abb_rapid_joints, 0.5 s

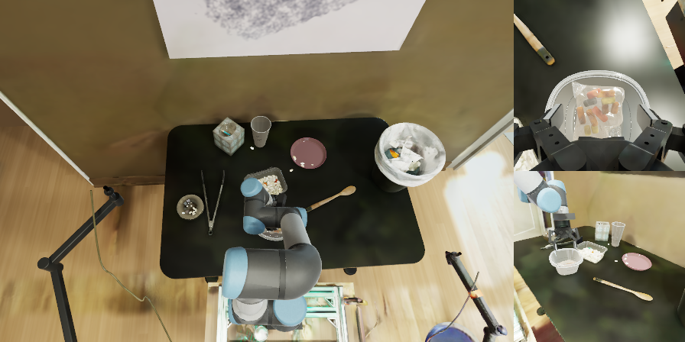R joints -182 -84 136 -135 -115 104, 363 21 142, -11 -41 -91, -97 25 1, 85. Camera -86 140 1496, 45 -2 -89, 0 -100 2
MoveAbsJ [-181.6,-84.2,135.6,-135.1,-114.5,104.0], vmax, fine, tool0;
g_MoveTo 84.8;

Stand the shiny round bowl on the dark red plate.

MoveAbsJ [-166.4,-85.1,128.5,-127.7,-106.1,118.8], vmax, fine, tool0;
g_MoveTo 30.4;
